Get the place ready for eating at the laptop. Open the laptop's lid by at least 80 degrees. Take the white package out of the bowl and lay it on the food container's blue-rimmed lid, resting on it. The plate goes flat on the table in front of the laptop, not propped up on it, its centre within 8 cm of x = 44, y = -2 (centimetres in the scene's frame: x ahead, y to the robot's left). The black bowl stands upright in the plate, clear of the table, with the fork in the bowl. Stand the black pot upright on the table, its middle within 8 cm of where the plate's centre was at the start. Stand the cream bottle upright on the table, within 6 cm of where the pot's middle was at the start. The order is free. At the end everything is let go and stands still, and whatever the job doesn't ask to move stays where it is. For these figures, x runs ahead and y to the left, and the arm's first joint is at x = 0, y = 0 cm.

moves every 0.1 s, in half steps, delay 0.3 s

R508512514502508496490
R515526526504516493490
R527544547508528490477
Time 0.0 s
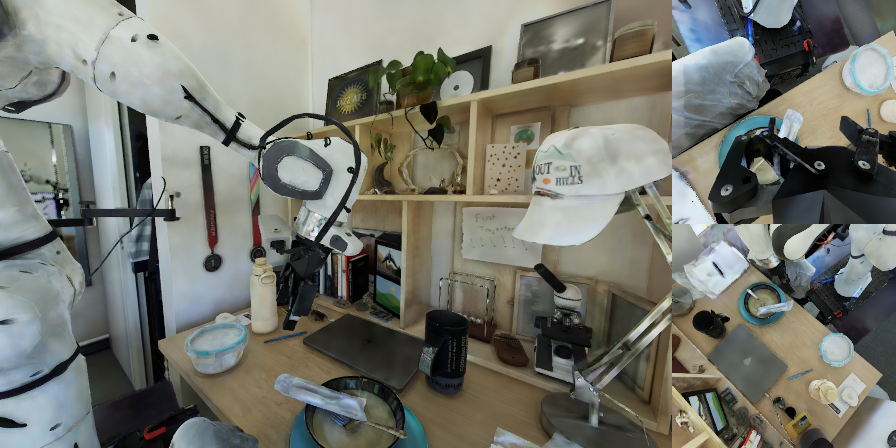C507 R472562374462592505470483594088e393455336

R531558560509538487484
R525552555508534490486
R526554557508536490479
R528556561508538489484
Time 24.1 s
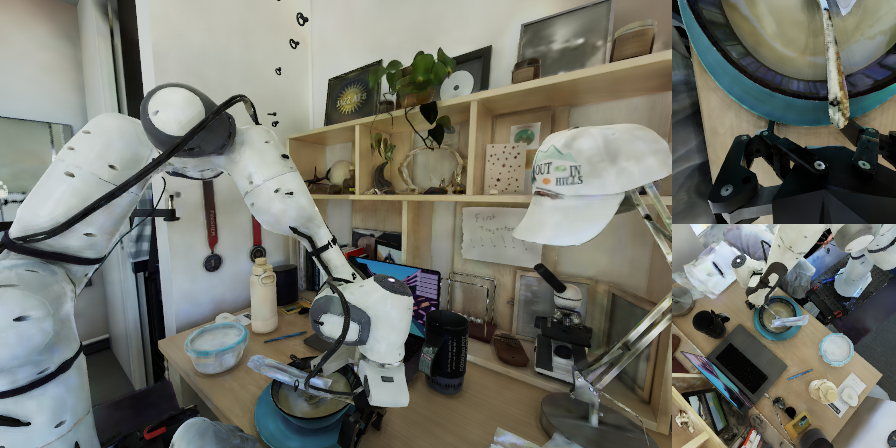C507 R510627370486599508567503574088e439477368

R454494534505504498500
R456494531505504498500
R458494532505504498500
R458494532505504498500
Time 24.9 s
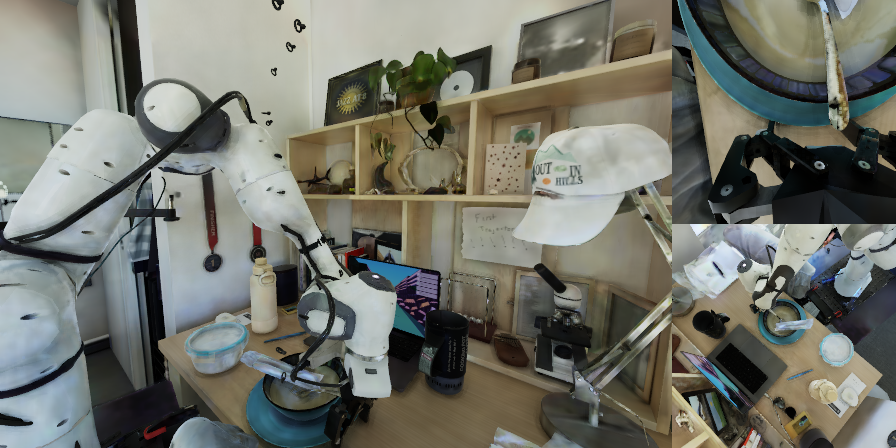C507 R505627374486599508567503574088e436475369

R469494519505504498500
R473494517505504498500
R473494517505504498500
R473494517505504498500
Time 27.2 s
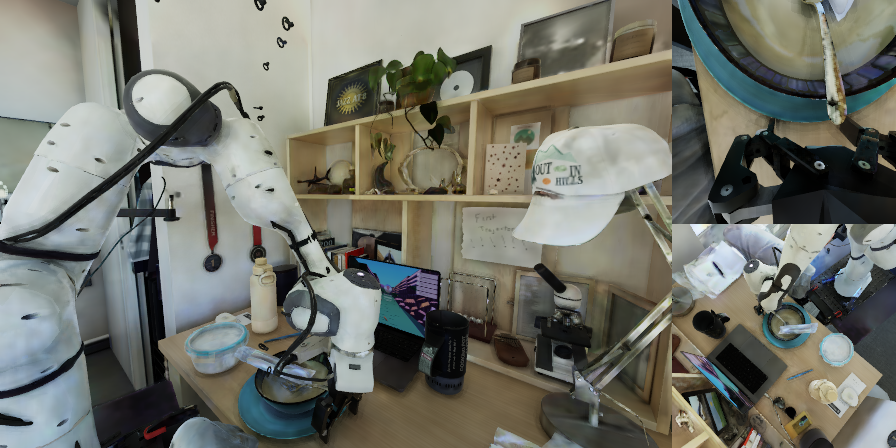C507 R500626378487599512569500573088e433472367

R499504497
R504480493
R508454489
R518426487499496502500
R524400490500494500500
R530394507501480498500
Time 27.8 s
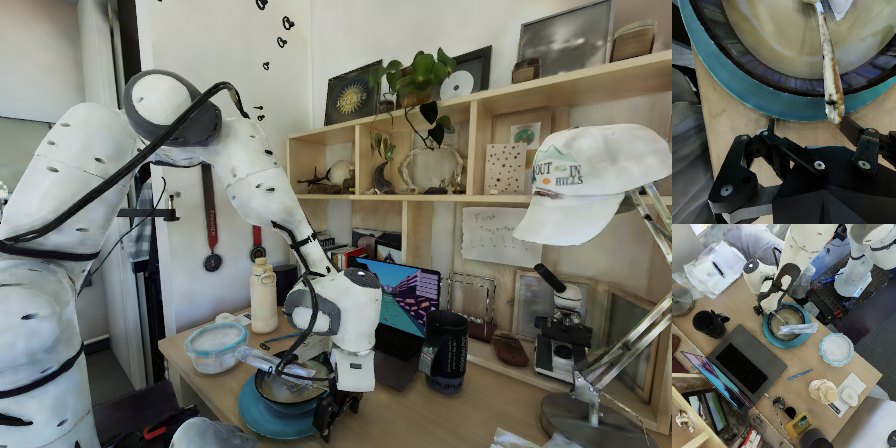C507 R501625378487599511567500574088e432471366

R532398524502468496500
R534410537502458496500
R538422539502452496500
R541430538500448496500
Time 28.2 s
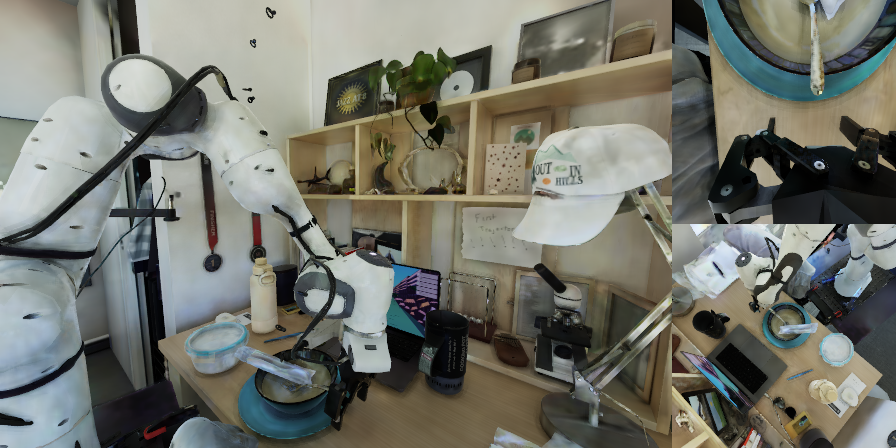C507 R507613377487599509560500580088e429468363

R544432536500448496500
R543432537501446494500
R545432538503446495500
R544432540502446496500
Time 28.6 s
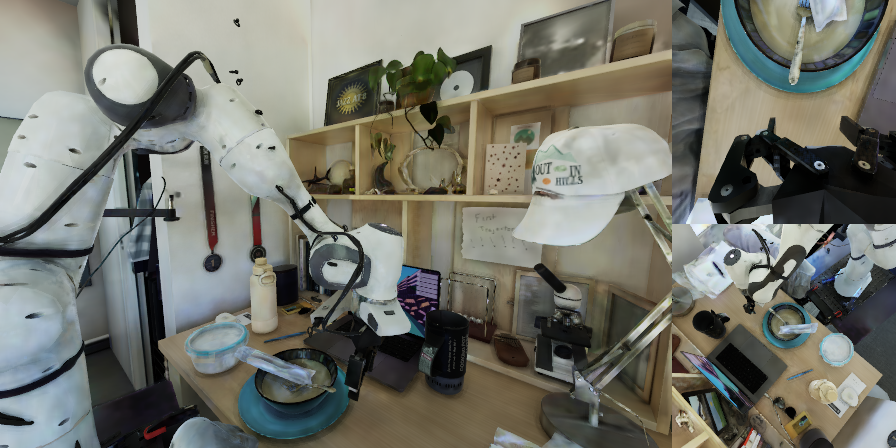C507 R514602382488599507538498593088e427467362

R546434541500446496500
R549438540500444496500
R553442540500444496500
R556450540500444496500
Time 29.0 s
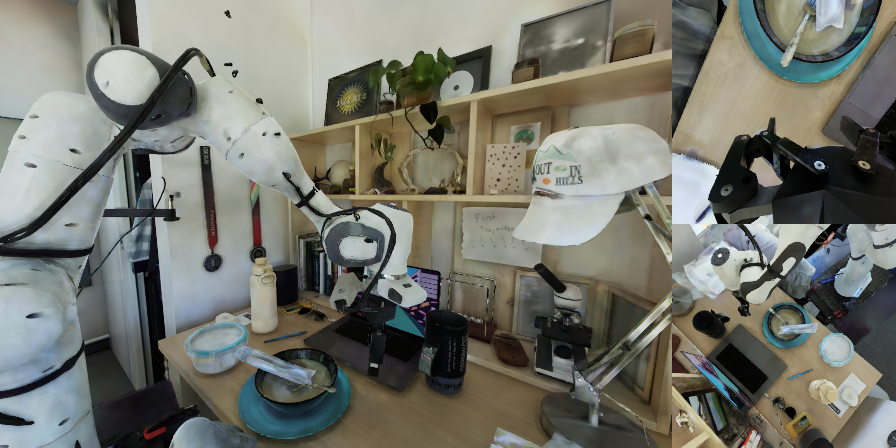C507 R522591388490599504507496600088e427467362

R560456540500446496500
R564462542497446496500
R567466544497446496500
R570470547497444496500
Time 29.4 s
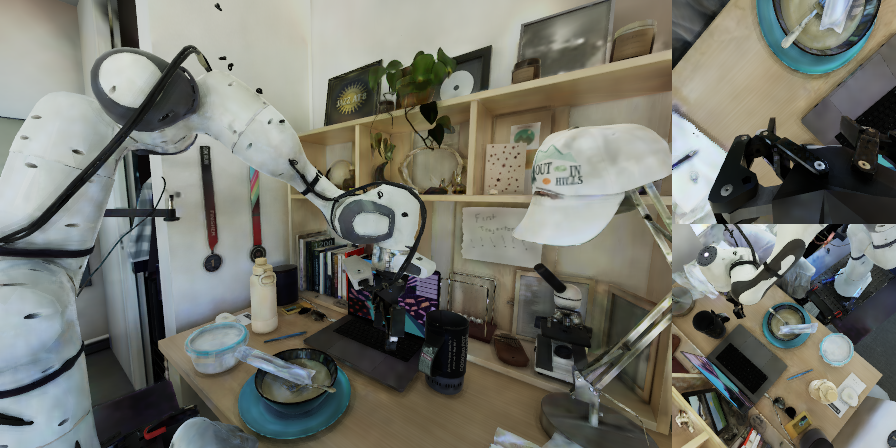C507 R528583394492600503483495598088e428468363

R573472549498444495500
R575476550498444495500
R577478551498444495500
R578482554498444495500
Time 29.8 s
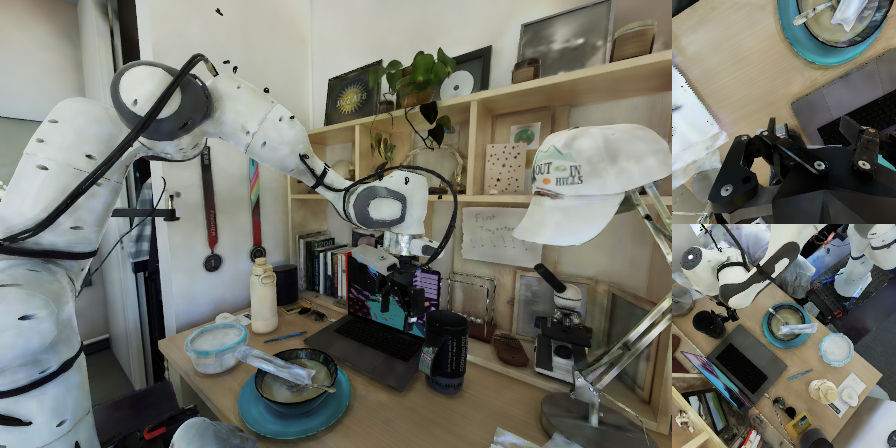C507 R537577400494600502456496590088e432471366

R576484553497448496500
R561492542499462497500
R555494537499466497500
R550494534499470497500
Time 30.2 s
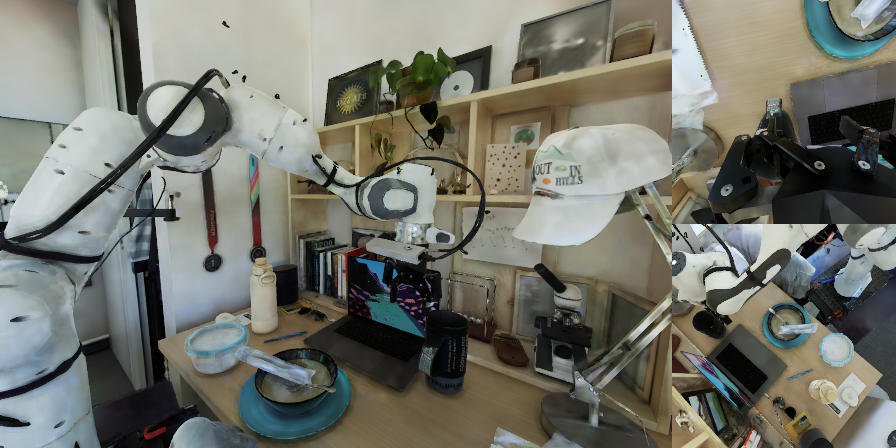C507 R547573406497600501433498574088e438476368

R545492531499472497500
R540492531499474497500
R531494526498480499500
R526496523498484499500
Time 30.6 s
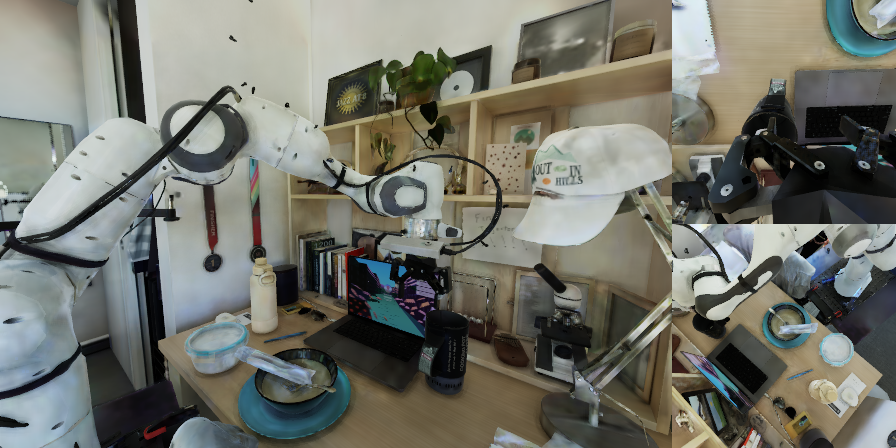C507 R554572410499600501422499563088e443482370

R523498521498486499500
R523498521498486499500
R522498523499486497500
R522496523499486497500
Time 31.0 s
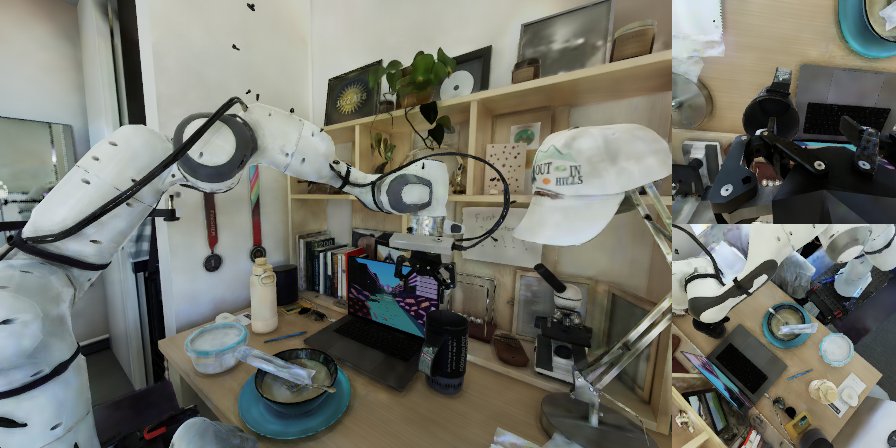C507 R557571413499600500417499556088e446485371

R516498520498488499500
R512498516498492499500
R507500513
R505502512
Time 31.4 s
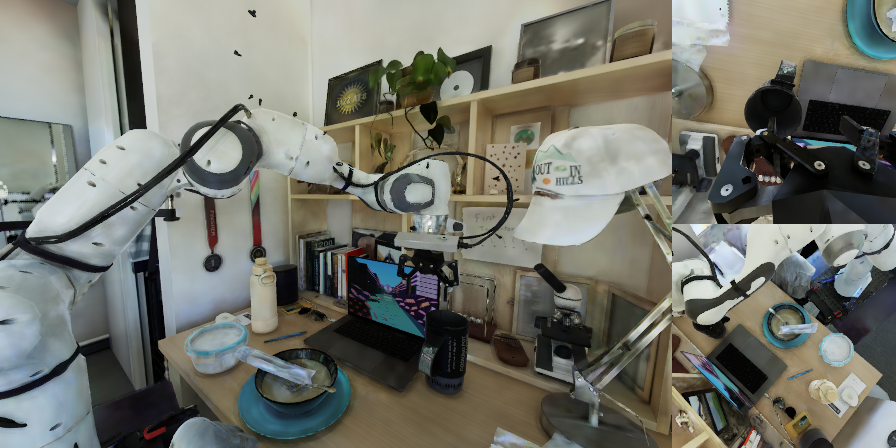C507 R559570414500600500414500551088e447488372

R503502511
R503500511
R501500510
R501502507
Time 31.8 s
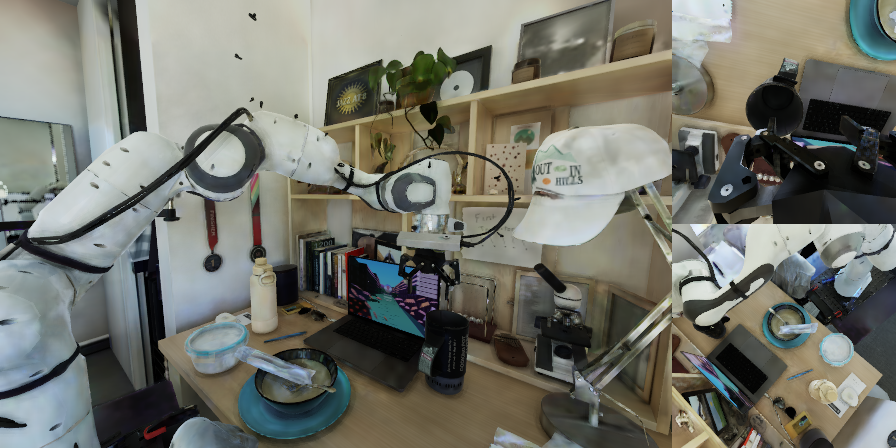C507 R560570415500600500413500550088e448489372

hold
hold
hold
hold
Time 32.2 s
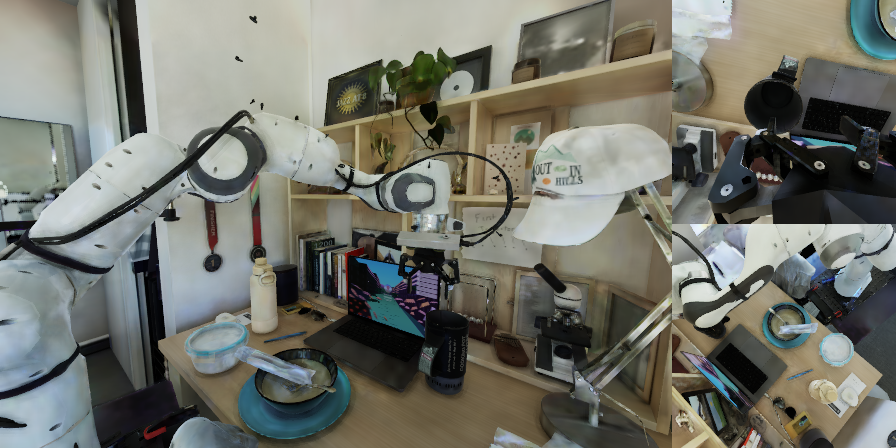C507 R560570416500600500413501549088e449490373

hold
R499520497500500500483
R497540496500500500483
R497556496500500500468
R497564496503500499478
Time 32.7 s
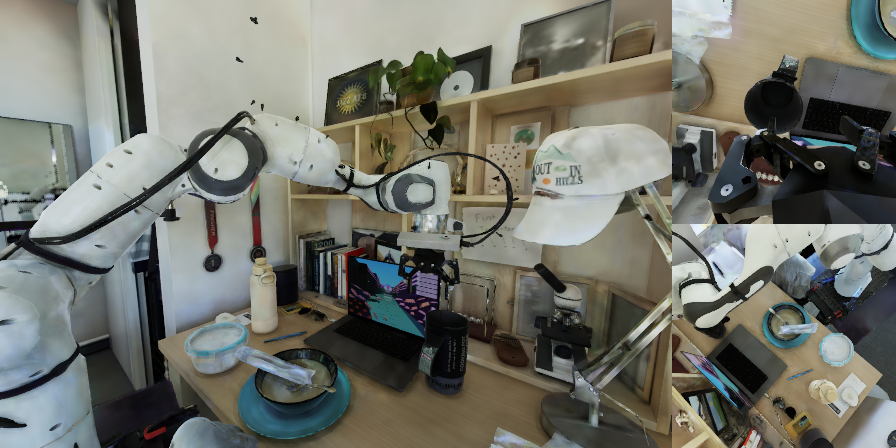C507 R561571416500600500413501549085e449490373

R499560497503500499485
R498542499504500497495
R498532499
R497524501
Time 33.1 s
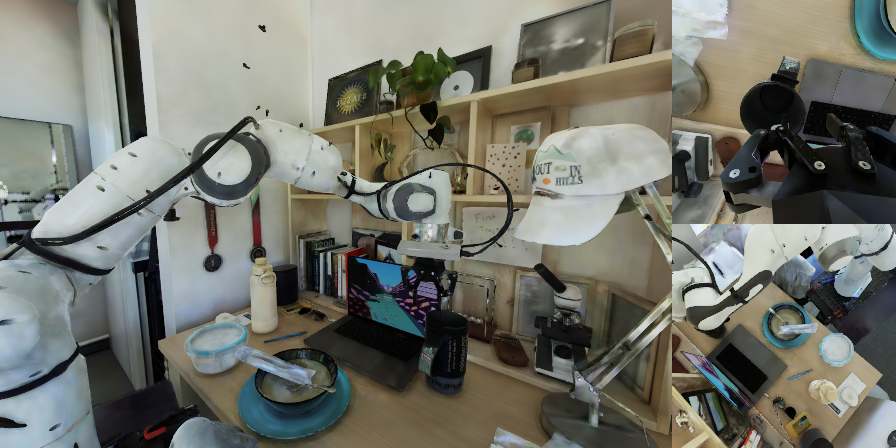C507 R560578415499600499413500549053e450492373

R497522501
R497524501
R497526501
R497526501
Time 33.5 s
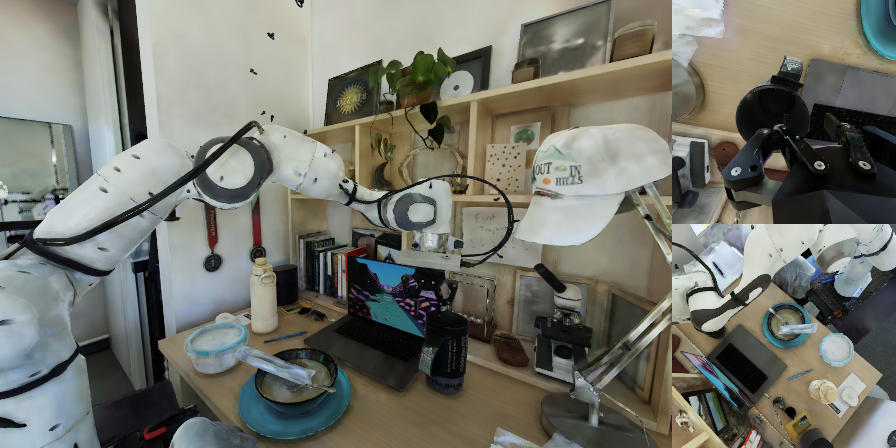C507 R560582415499600498413500549053e451493373

R496524503
R496516503504500497460
R496510503504500497460
R496506503504500497460
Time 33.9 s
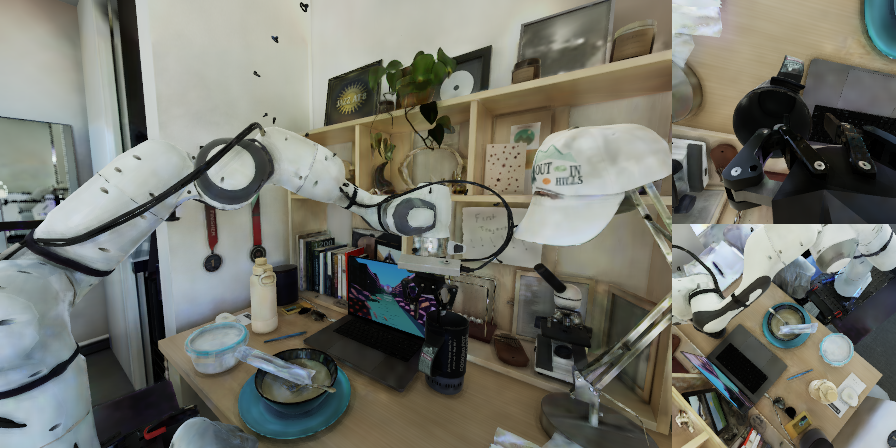C507 R560585415499600498413500549051e451493374

R497506501504500497460
R497506501504500497469
R496504503504500497478
R495500502503500499487
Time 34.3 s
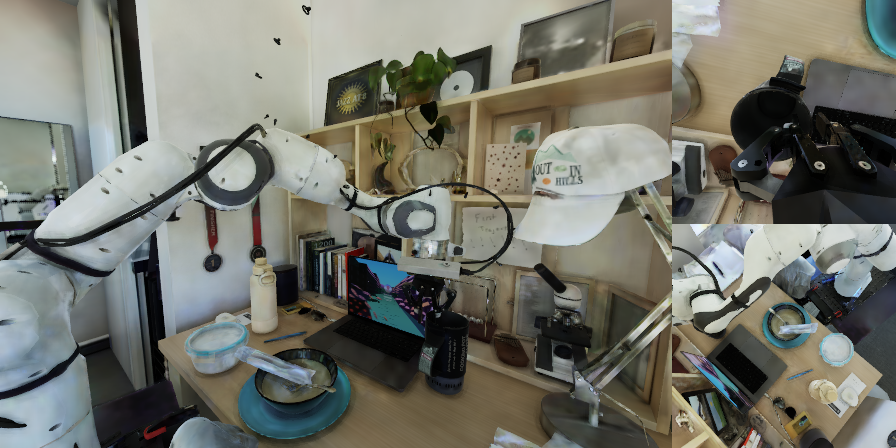C507 R561586415499600498413500549022e451494374

R491498500502500501492
R491498500502500501492
R491498500502500501492
R493498501
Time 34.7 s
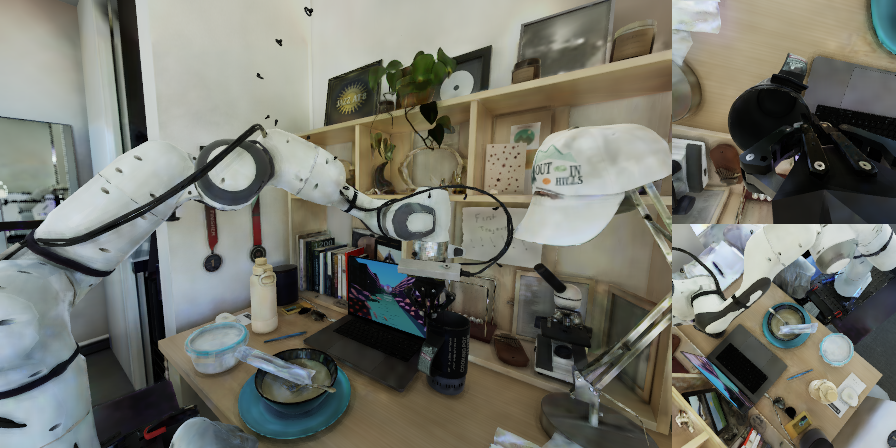C507 R561587415500600499413501549008e451493374

R493498501
R495498502
R495498502
hold
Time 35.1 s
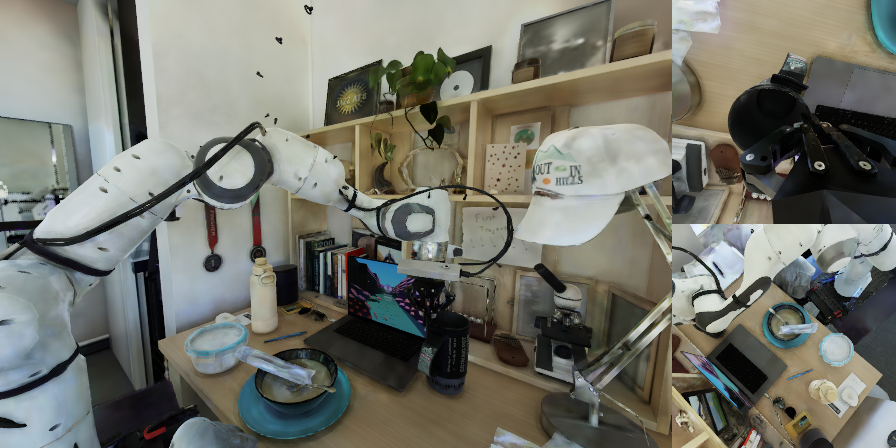C507 R561587415501600500413501549008e450493373

hold
hold
hold
hold
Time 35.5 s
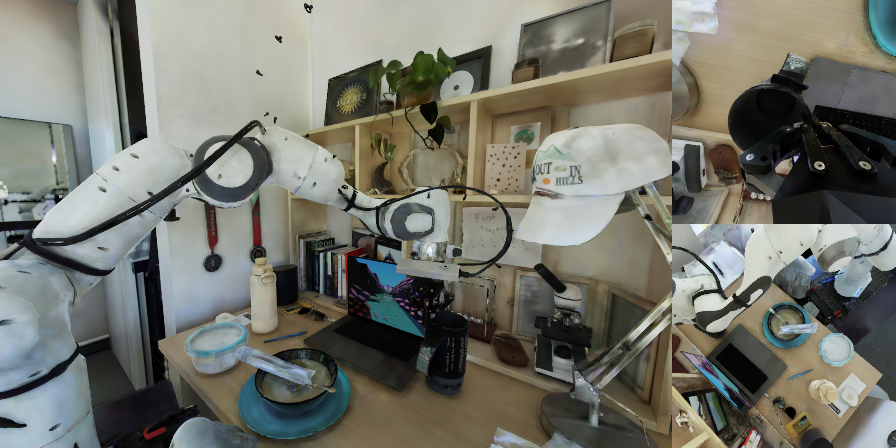C507 R560587415500600500413500549008e450492373

hold
R503480499
R503462499
R499444497
R497430494
R476432478
R453440461
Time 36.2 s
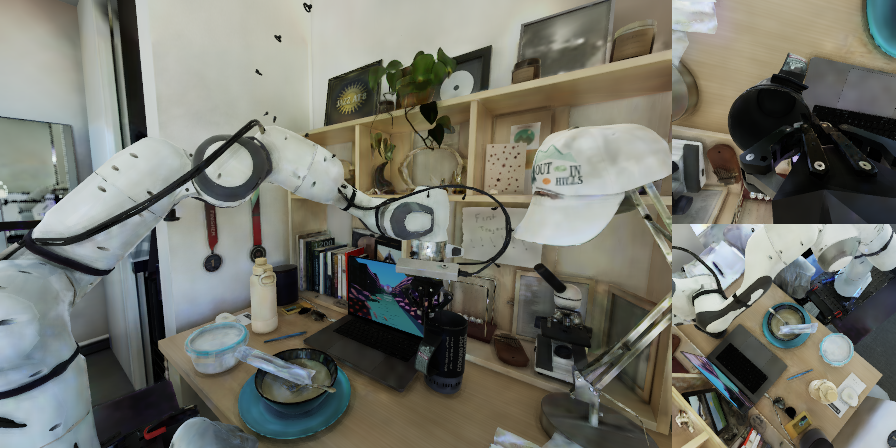C507 R559585415500600500413500549008e449491373

R432458445
R417468434
R426474439
R424478438497498494492
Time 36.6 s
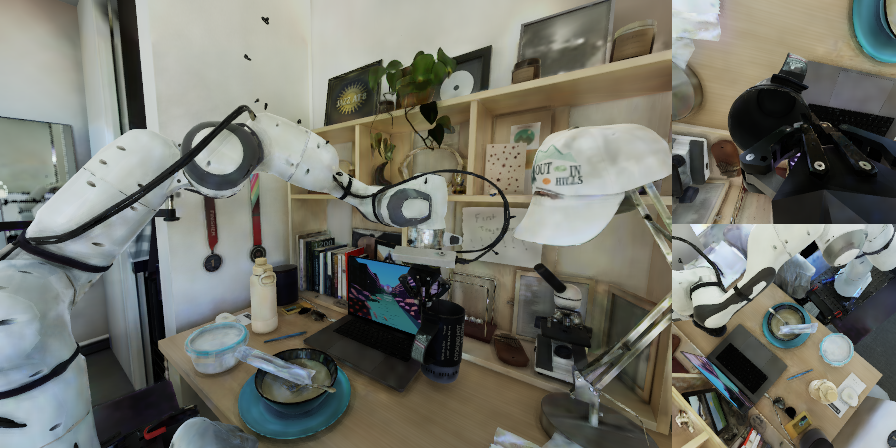C507 R555577413499600501413498549008e445485371

R424480436497498494492
R433480443497498494492
R431482439497498494492
R431482439498498492492
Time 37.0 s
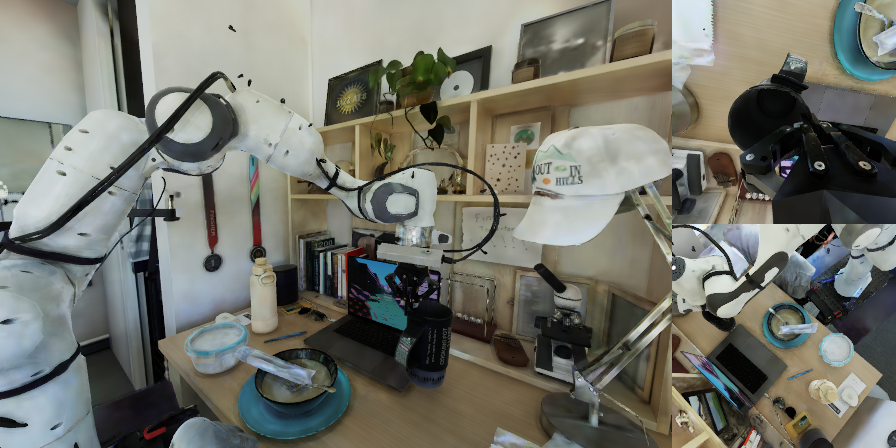C507 R543576406497600501413497550008e437475366

R439484444498496492492
R436486442498496492492
R434488441498496492492
R445488447498498492492
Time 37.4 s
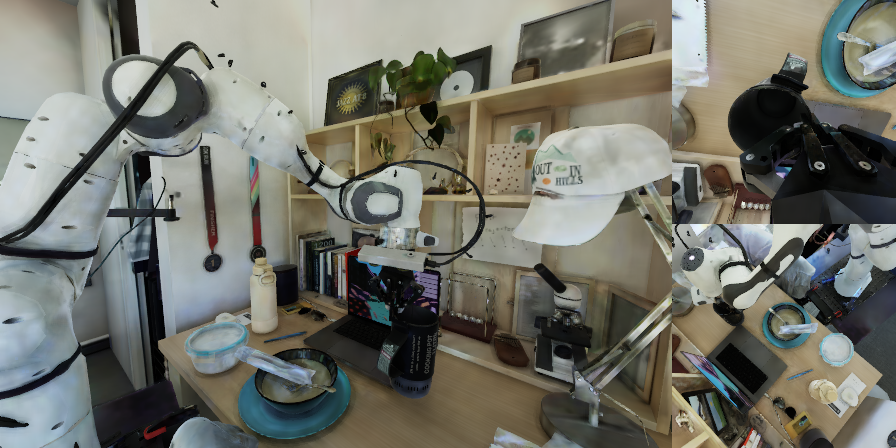C507 R532576398497600501414497550008e428467361

R441490445498498492492
R441492445499498490492
R450492450499498490492
R446494448499498490492
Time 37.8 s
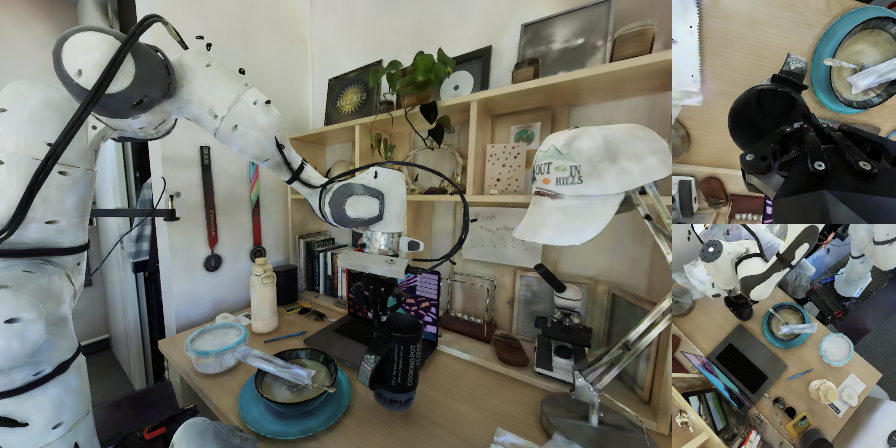C507 R521577391496600501414496550008e420462355

R445496447499498490492
R453494452499498490492
R456494451499498490492
R465492456499498490492
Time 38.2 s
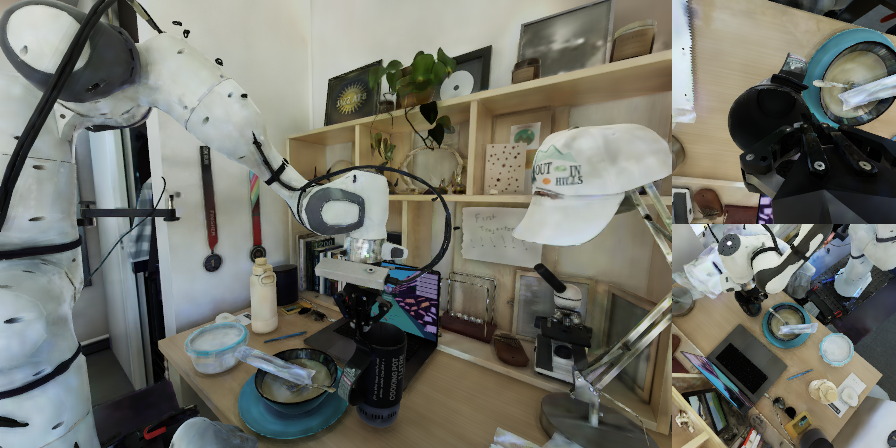C507 R509580383496600501413496550008e411458349

R472490460499500490492
R488498468499500490492
R502502476499500490492
R507506483498500492492
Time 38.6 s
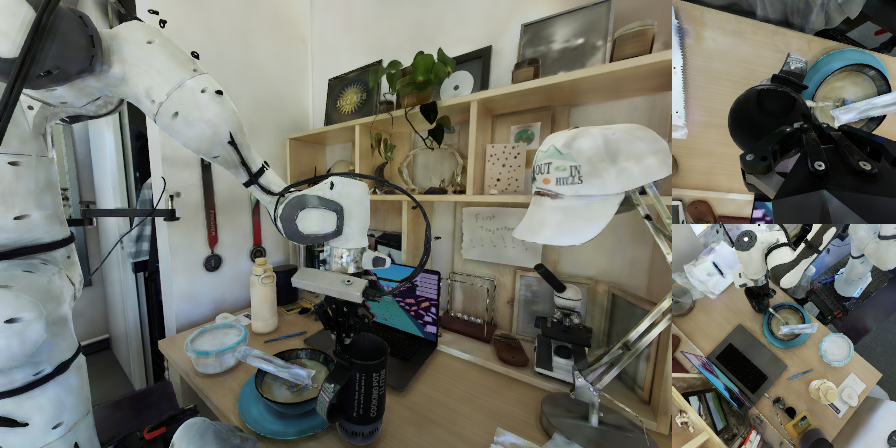C507 R500583379496600501413496549008e406456345

R511510488497500494492
R515508490497500494492
R515508492
R516508495
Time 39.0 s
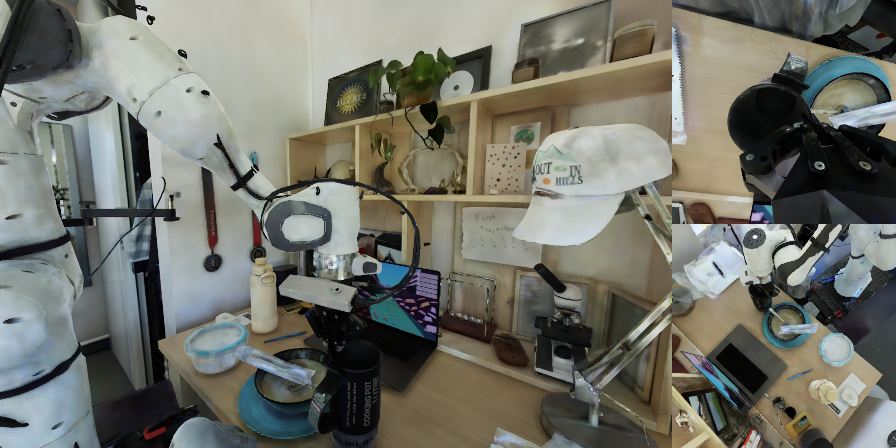C507 R498585376498600501413498549008e404456343

R516510495
R519508494
R521506495497500496536
R521506495497500496536
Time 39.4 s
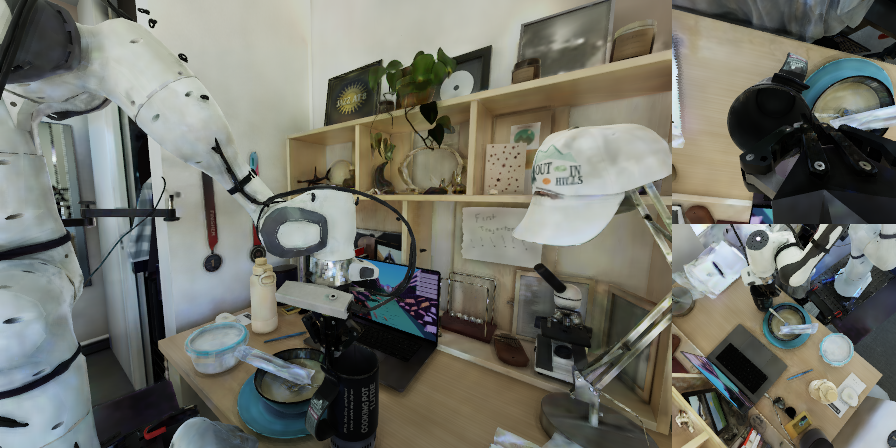C507 R497587376499600501413498549008e404456343

R521506495497500496535
R526502498498500495526
R530498498498500495517
R529496497497500496508
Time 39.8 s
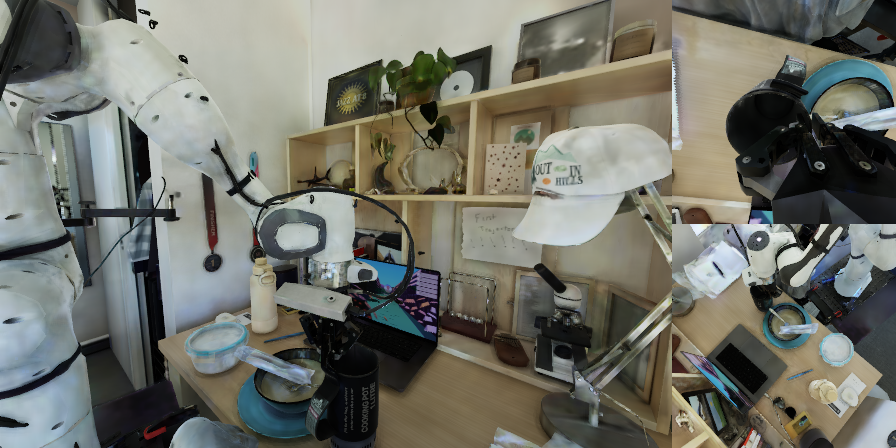C507 R496588375498600501413498549027e404456343

R524498497
R521498495
R514498496
R507500495
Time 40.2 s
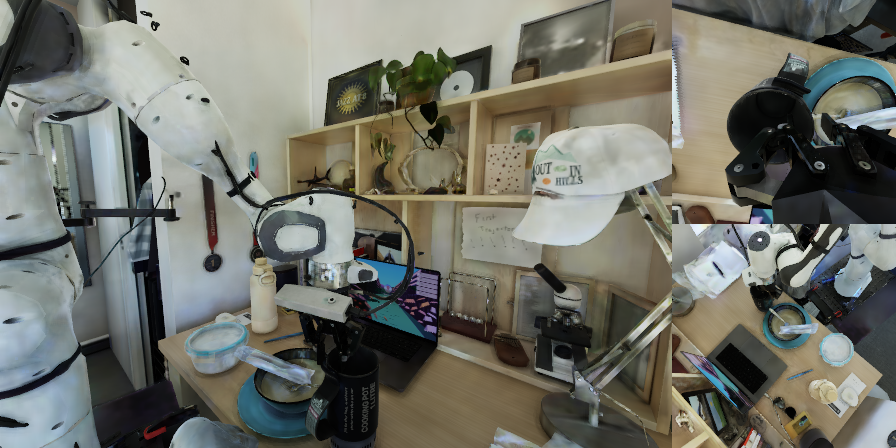C507 R498588376500600501413499549044e404456344

hold
hold
R496498500
R495496502
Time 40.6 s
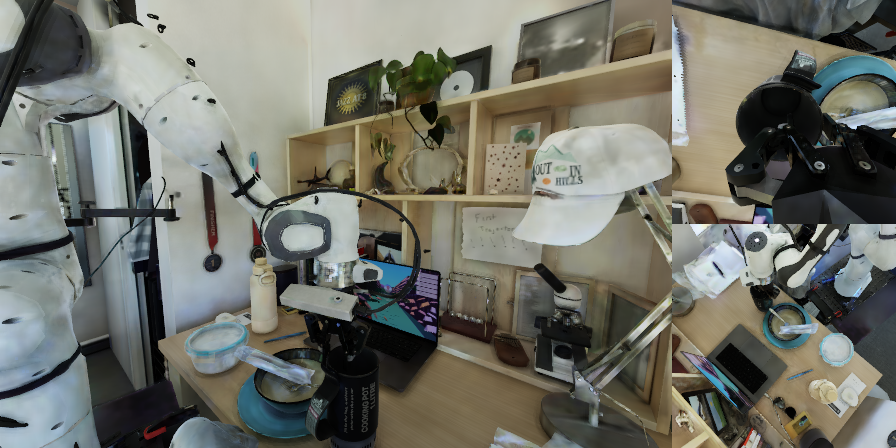C507 R500588375500600500413500549044e406456345

R495496502
R495496502
R495496502
R495496502
R495496502
R496496503
R497496501
hold
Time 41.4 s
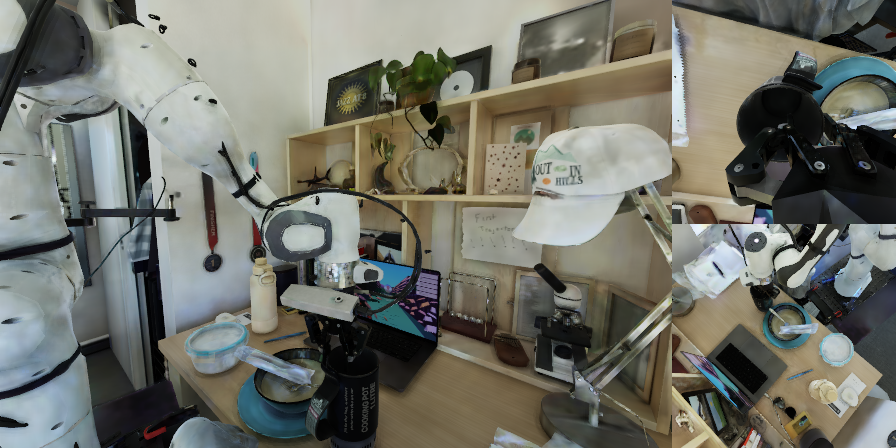C507 R500588375500600500413500549044e406456345

hold
hold
hold
hold
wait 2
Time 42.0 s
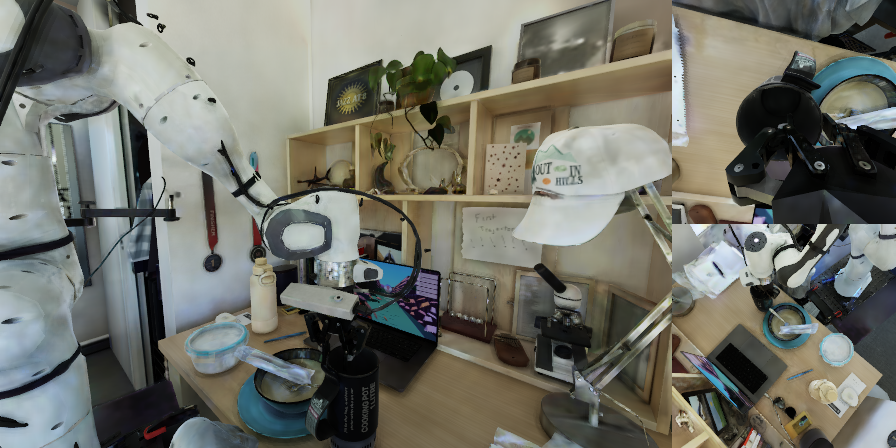C507 R500587375500600500413500549044e405456344

hold
R498478499
R498452499
R483428502501498498500
R470410504501496498500
R445418509501492498515
R425430509501490498515
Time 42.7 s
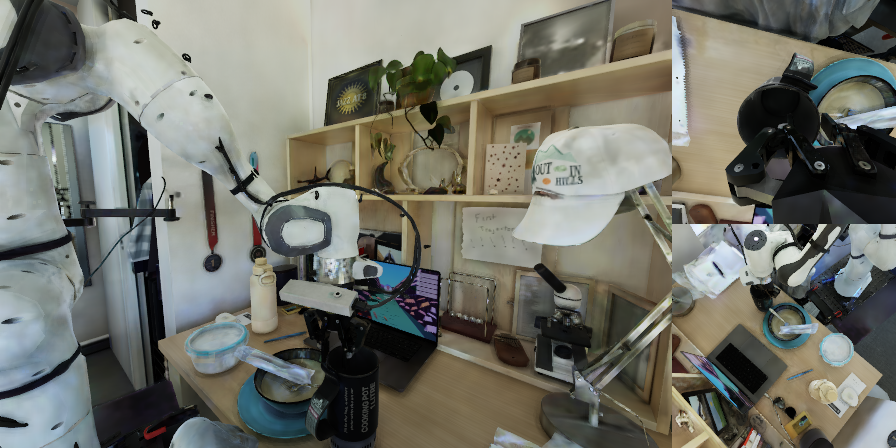C507 R499583375499600499413500549044e402456342

R410448510503488499512
R425470507503490499500
R421474507503490499511
R418474508503490499511
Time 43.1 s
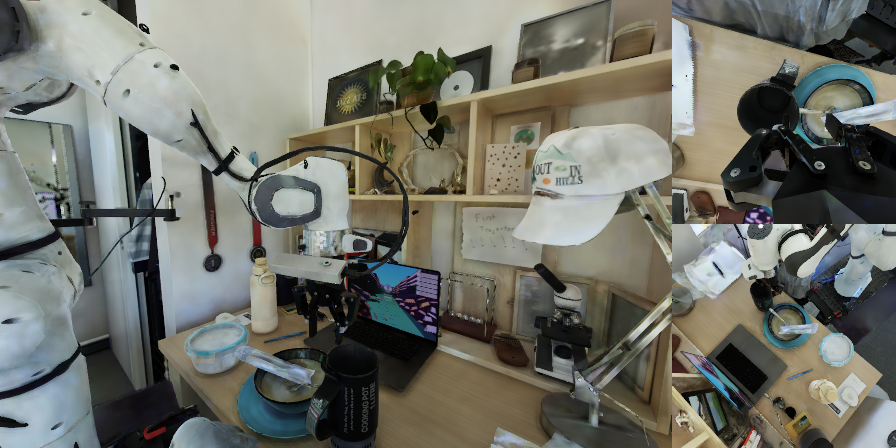C507 R491572376499600499411500545059e392455336

R409470512503488499508
R427474513504490497500
R423472512504490497511
R417470514504488497511
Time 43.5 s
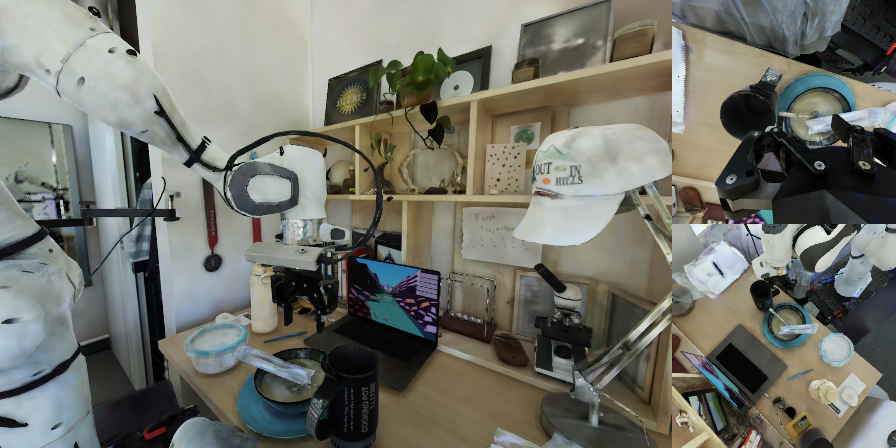C507 R481567377499600499409499541070e381456330

R407466515504486497509
R426474514504488497500
R425472521504488497507
R422472526505486498507
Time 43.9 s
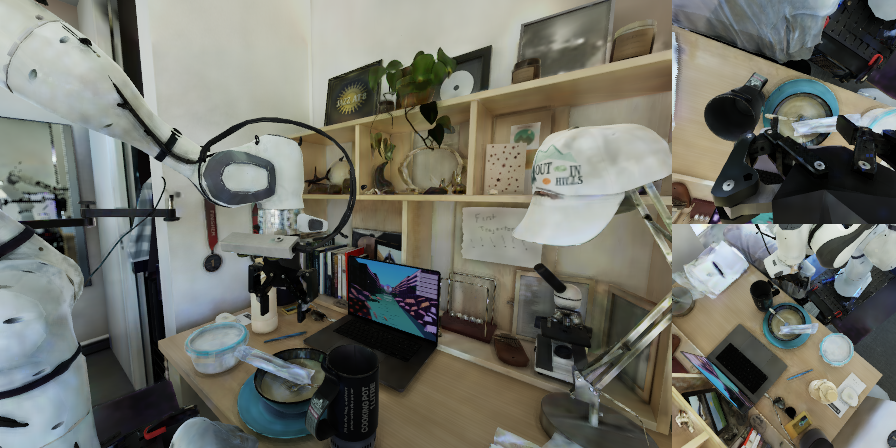C507 R470563377499600498407500536081e371459324

R411468534505486498505
R428476531505488498500
R428476545507488499500
R425476555508486502500
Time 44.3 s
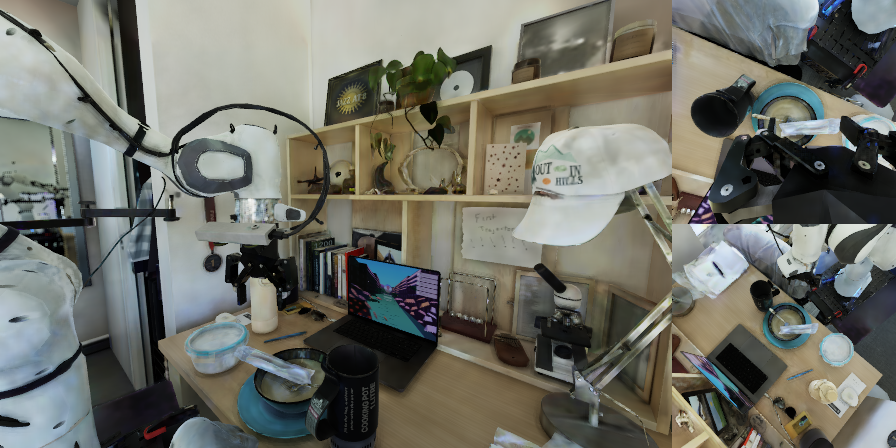C507 R458558379501600497405501530088e361464316

R418474567507482504500
R434480558507486504500
R440482568507486504500
R444484577509484505500
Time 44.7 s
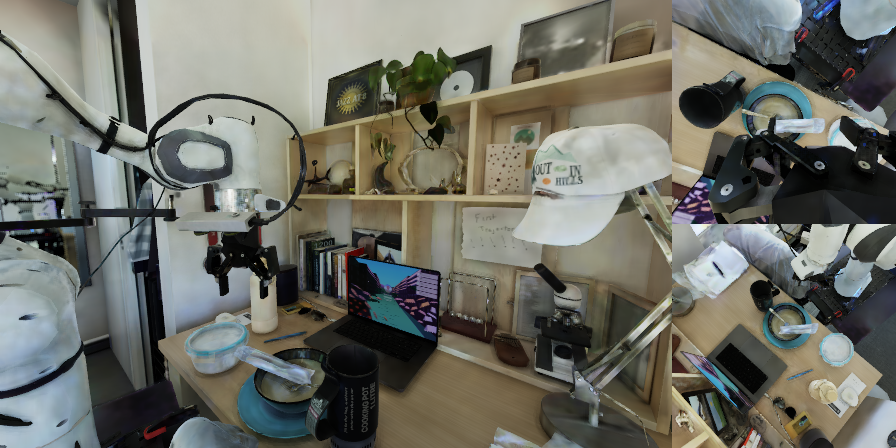C507 R450554384502600497403502525088e357467312

R441482591509482505500
R453484577506486506500
R462484586506486506500
R470486597505486507500
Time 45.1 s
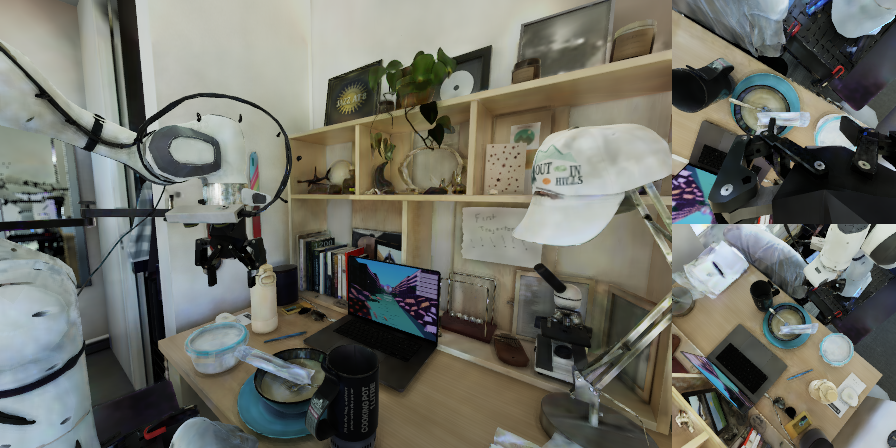C507 R442552391502600498402503518088e356469308

R471488612505484507500
R479492598503486506500
R487496607503486506500
R492500614505486507500
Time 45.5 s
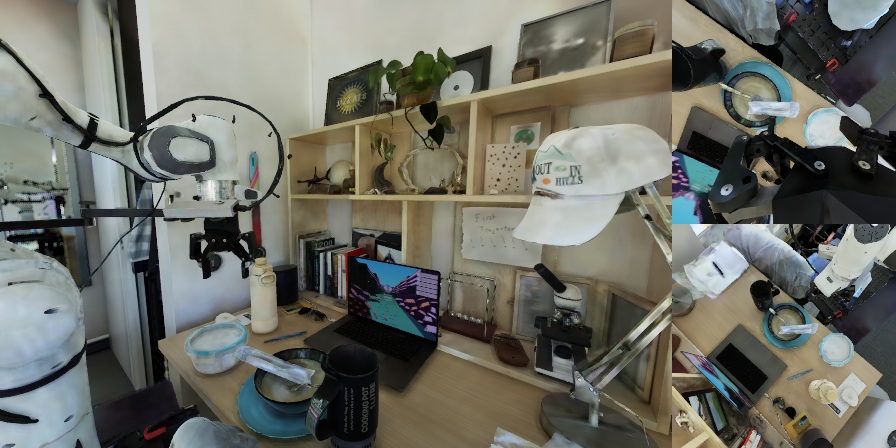C507 R437550400504600499401504511088e359467309

R494502629505486507500
R495502609504490509500
R495504613504490509500
R497506619504488509500
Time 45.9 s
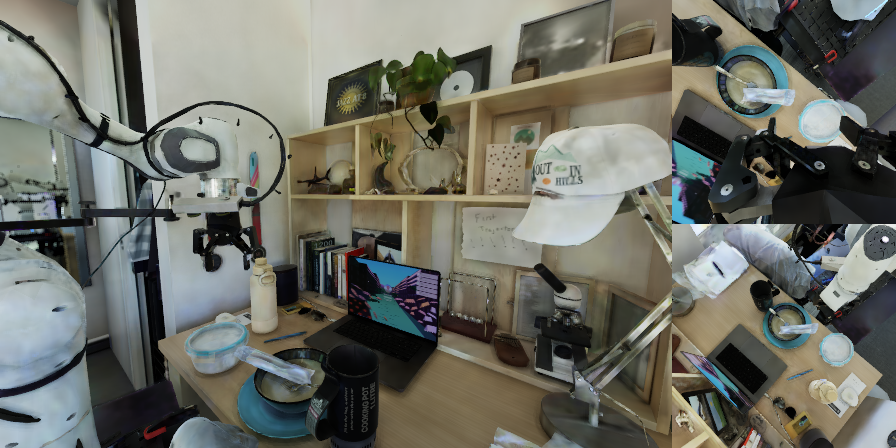C507 R435549413504600498400504504088e366462315

R497506631505486507500
R497506610504490509500
R497508614504490509500
R497508619504488509500
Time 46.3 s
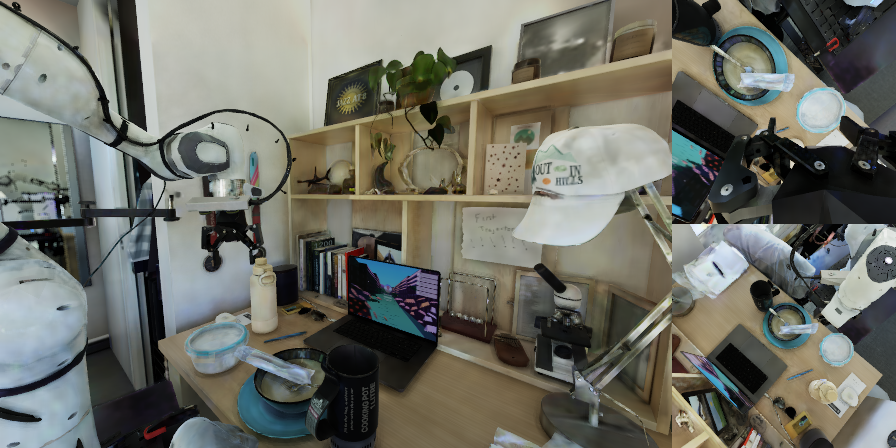C507 R436549423504600498400504500088e372459322

R497508631505486507500
R496508612505490507500
R498512613505490507500
R500512616505488507500
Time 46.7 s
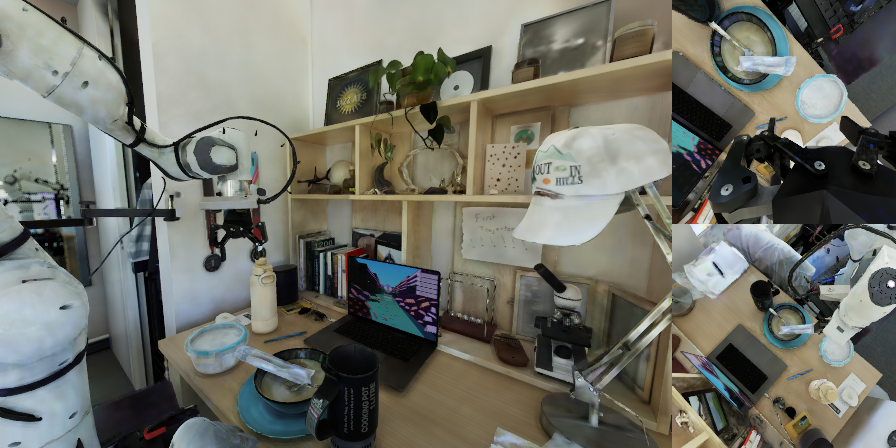C507 R435549434503600498400503494088e378456331

R499510627503486506500
R500510609503488506500
R500512612502488505500
R504514614503488504500
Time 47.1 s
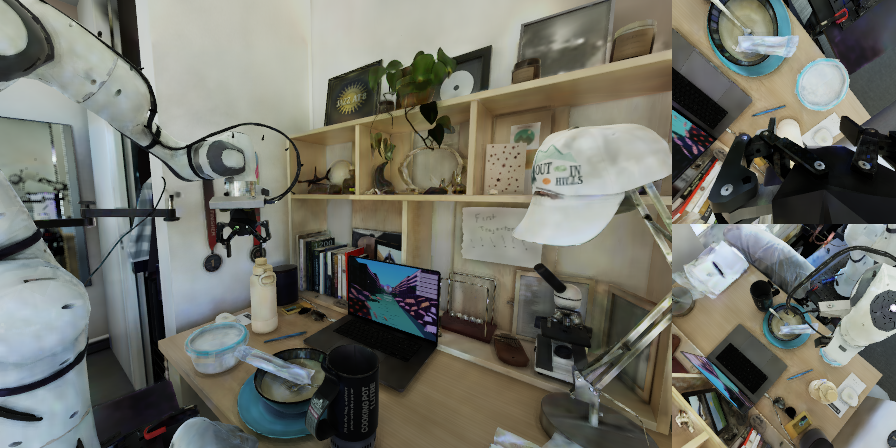C507 R435549446502600499401502490088e384455340

R504514623503486504500
R503514604503488504500
R503516607501488503500
R503516604501488503500
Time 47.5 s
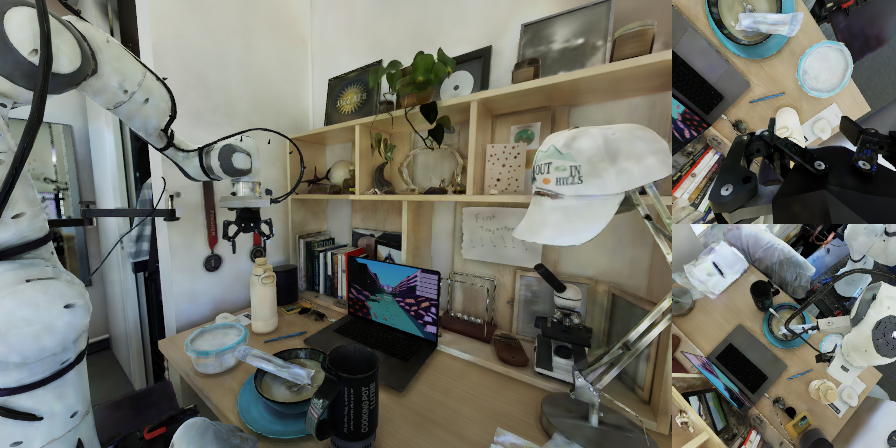C507 R435549458502600500401502485088e390455349

R501514603500488504500
R498514595500490504500
R499516577500492504500
R500516566498494504500
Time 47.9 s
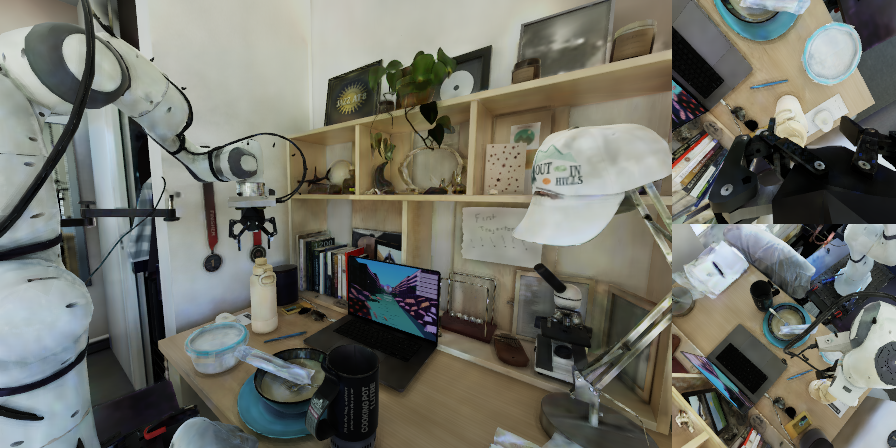C507 R435549470502600501402502479088e395456358

R498514558498494504500
R498512554498494504500
R496512550500494504500
R496514545500496504500
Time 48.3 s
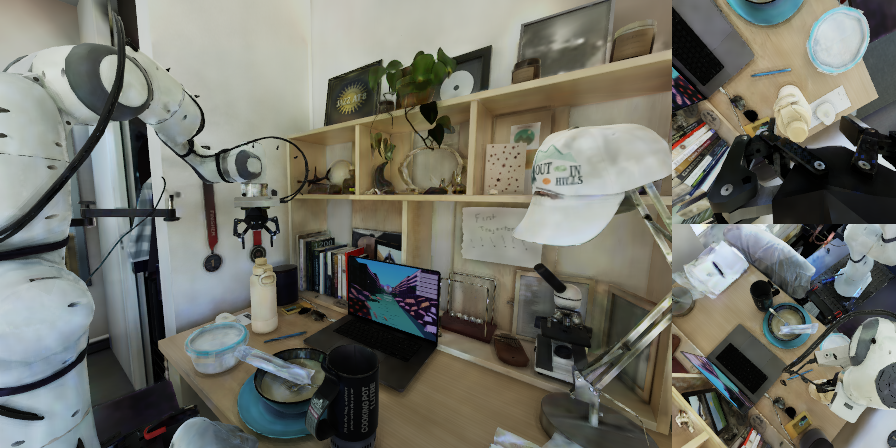C507 R436549477502600501403502476088e398458364

R497516544498496504500
R498516542498496504500
R497516539498496504500
R495516534
